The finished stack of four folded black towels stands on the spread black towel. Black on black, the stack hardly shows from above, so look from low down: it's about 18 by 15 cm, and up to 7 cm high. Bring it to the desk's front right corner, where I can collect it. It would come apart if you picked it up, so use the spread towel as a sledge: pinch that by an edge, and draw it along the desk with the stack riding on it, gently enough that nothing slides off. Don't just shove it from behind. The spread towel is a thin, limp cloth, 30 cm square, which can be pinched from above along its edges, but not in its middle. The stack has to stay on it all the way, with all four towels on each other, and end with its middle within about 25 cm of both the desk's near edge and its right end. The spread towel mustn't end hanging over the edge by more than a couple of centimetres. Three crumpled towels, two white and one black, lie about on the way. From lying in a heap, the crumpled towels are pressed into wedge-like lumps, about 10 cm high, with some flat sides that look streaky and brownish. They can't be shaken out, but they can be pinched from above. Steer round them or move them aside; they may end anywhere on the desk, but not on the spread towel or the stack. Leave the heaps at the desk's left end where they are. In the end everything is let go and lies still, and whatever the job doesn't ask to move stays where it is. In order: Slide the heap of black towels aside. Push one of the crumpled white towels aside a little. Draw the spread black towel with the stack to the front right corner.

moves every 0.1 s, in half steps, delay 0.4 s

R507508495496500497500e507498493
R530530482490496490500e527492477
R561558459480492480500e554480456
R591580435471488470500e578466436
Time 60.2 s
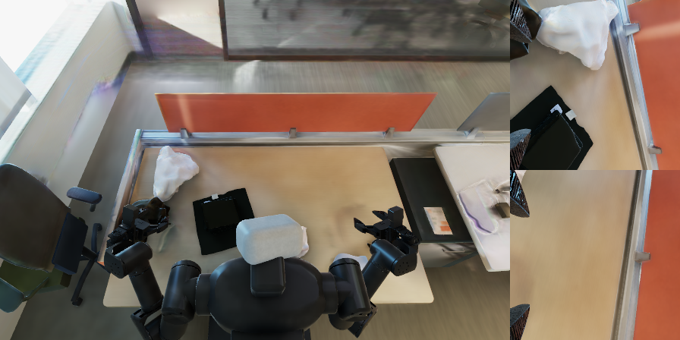C556 R620783382471558576594502535093e583775281 L398779381531557576592501461092e424771271

R613590415463482462500e597446426
R633590399457478459500e609424424
R643578390455474458500e616404432
R646560387455470460500e613386446
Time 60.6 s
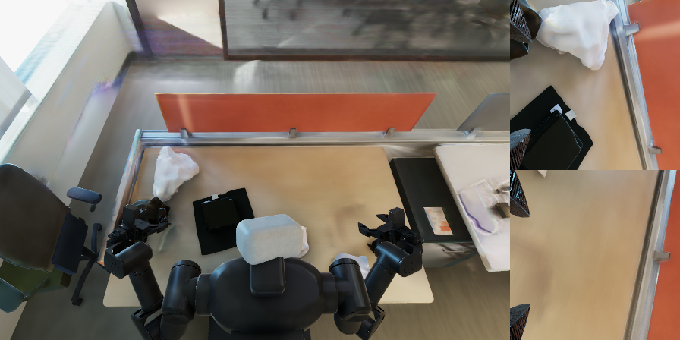C556 R628790377474567569592495539093e591771276 L398779381531557576592501461092e424771271

R644540393457468463500e609374467
R635522407458466465500e598372491
R617508426461464470500e583376515
R596496448466466477500e567388532
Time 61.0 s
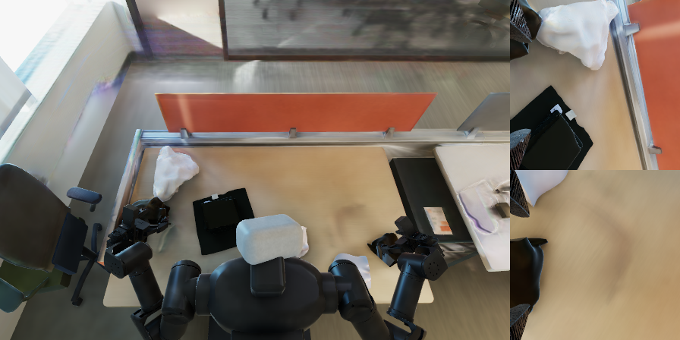C556 R655806359487589544580482558093e612756263 L398779381531557576592501461092e424771271

R577494465471470482500e552406543
R557492481477474485500e537426546
R537496487482480490500e525448540
R522498494489488496500e513470525
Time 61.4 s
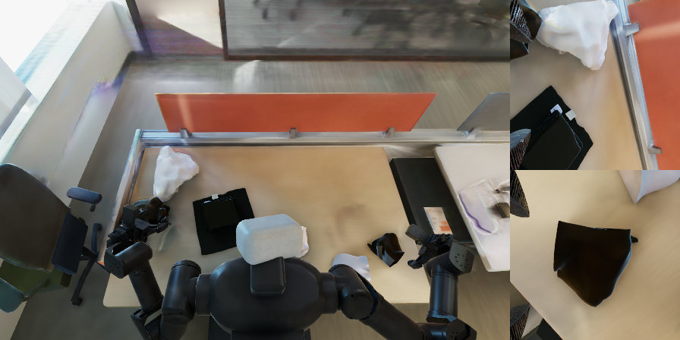C556 R680809343502598518557484580093e630732261 L398779381531557576592501461092e424771271

R509500494496496499500e504488511
R503502496
hold
hold
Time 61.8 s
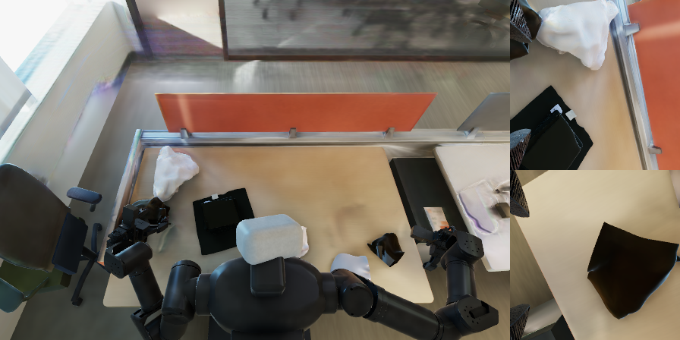C556 R690807341509600505541492591093e638718269 L398779381531557576592501461092e424771271

hold
hold
R500512502
R499524506
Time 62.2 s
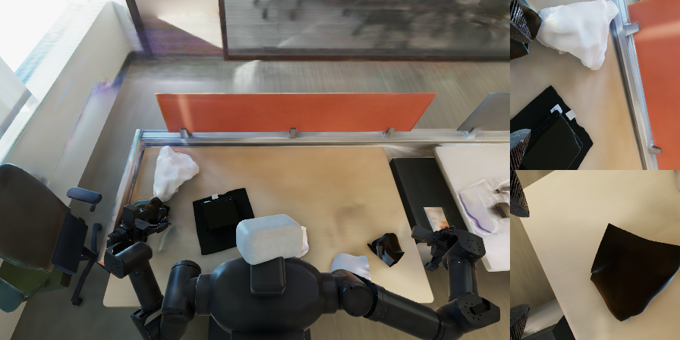C556 R691807340509600504540493591093e638717271 L398779381531557576592501461092e424771271

R497526505498502500500
R499526506
R498528508
R499528506
R497528505498502500500
R498528508
